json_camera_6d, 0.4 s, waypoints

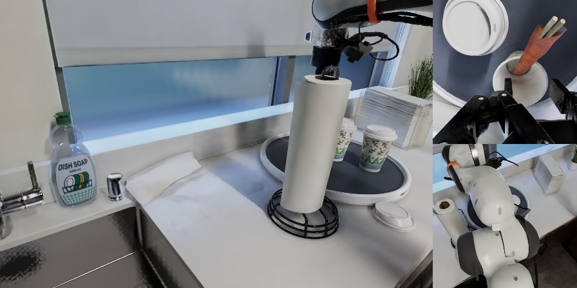R 303 -119 820, 0 89 46, -60 37 -71, 44. Camera 416, 5 -91 -41
{"arm": {"position": [0.303, -0.119, 0.820], "rotation": [0.798, 0.276, -0.535, -0.602, 0.372, -0.707], "gripper": 0.044}}

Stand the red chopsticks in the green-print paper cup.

{"done": true}
